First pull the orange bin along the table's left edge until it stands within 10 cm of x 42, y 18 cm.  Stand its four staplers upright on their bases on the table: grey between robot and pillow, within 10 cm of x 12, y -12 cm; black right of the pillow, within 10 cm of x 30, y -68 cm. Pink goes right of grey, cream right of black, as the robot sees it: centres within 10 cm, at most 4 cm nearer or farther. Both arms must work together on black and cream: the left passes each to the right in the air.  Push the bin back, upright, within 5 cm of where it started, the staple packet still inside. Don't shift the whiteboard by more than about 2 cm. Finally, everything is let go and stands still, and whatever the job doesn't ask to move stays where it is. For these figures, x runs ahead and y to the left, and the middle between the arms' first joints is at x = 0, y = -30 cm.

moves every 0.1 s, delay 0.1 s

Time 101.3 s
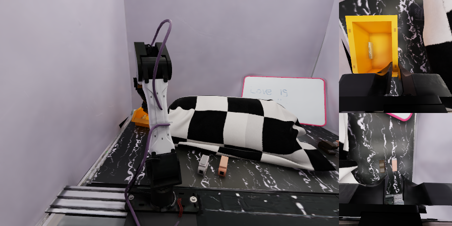C522 R683568395515586549599490488038 L480587455527574562592499461014

R497503501 L509499510501517498490
R498500503 L509499507501515497490
R500498503 L509498505501514497490
R500497504 L508498507501513497490
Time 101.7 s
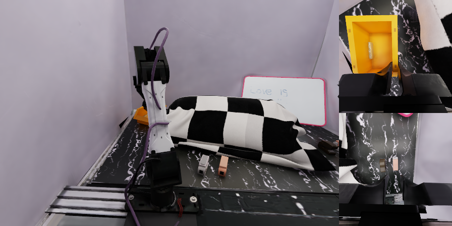C522 R682570395514587547599491489038 L481587459534574558587499450014

R501497503 L508499506501512497490
R501497502 L508498506501512497490
R501498501 L508498506501512497490
L508498506501512497490
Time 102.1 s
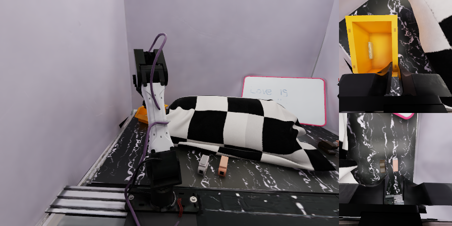C522 R682569396514586549599490489038 L481587462538574555582500443014

L508499502501509496490
L508499499501507496490
L508498497501505496490
L507498498501504496490
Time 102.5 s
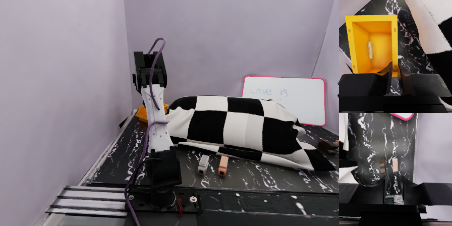C522 R682569396514586549599490489038 L481588463541574554580500440014

L507498498501504496490
L507498498501504496490
L506498498501503497490
L505499499501502497490
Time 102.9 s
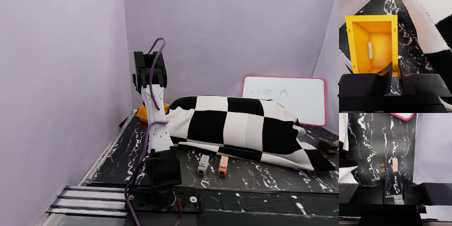C522 R682569396514586549599490489038 L482587463543573553578499438014

L503499499
hold
hold
hold
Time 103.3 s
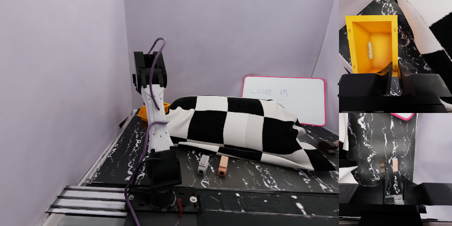C522 R682569396514586549599490489038 L483587463546572553577497436014

L498501499
L498502499
L498501499
L498501499
L498501499
L498501499
L498501499499500500532
L499501499499500500532
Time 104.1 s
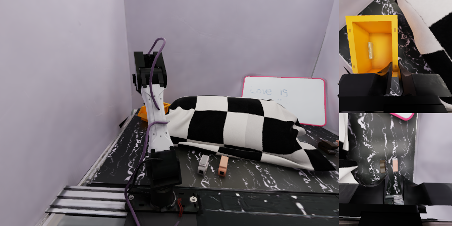C522 R682569396514586549599490489038 L483587463546571553577498436015

L499501499499500500530
hold
hold
hold
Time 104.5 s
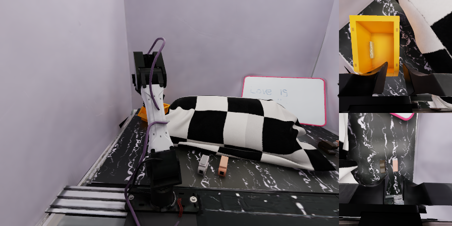C522 R682569396514586549599490489038 L483587463545571553578498437045

hold
L501484496502500501500
L501468493506500502500
L504450482509500503500
L506432473512500504500
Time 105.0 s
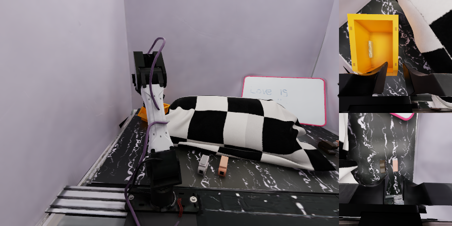C522 R682569396514586549599490489038 L483585460546572553578497437045

L506426470514500504500
L506429471514500504500
L503457480509500503500
L501482489504500501500
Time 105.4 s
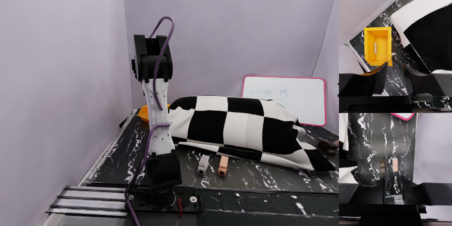C522 R682569396514586549599490489038 L485563452543565562577509437045

L499500496
L499507497
L499505498
L499504499
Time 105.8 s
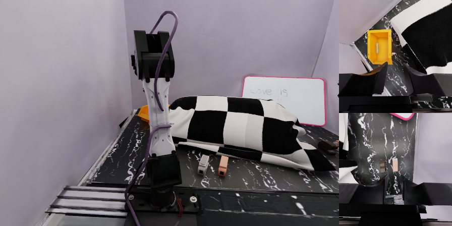C522 R682569396514586549599490489038 L485563451543565563577509437045

L499502500
L500502500
hold
hold
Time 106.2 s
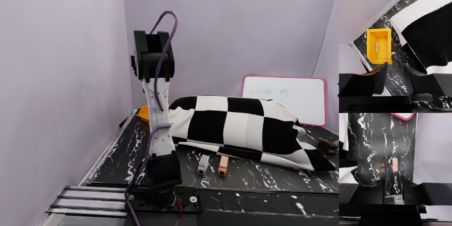C522 R682569396514586549599490489038 L485563450543566562577509437045

hold
L500498502
L500498502
L500498502
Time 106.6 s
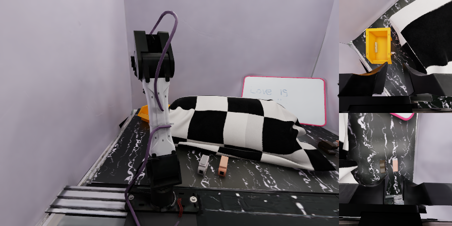C522 R682569396514586549599490489038 L485564450543566562577508437045

L500498502
L500498502
L500498502
L500498502
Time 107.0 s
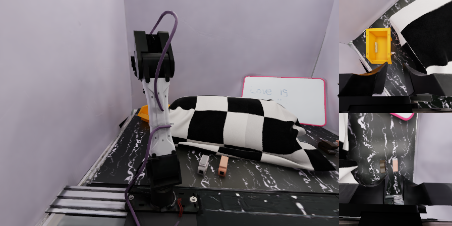C522 R682569396514586549599490489038 L485564450543566562577508437045

L500498501
hold
hold
hold
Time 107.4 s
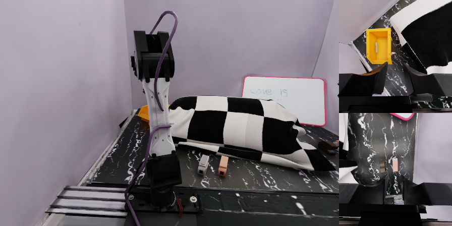C522 R682569396514586549599490489038 L485563450543565562577509437045

done
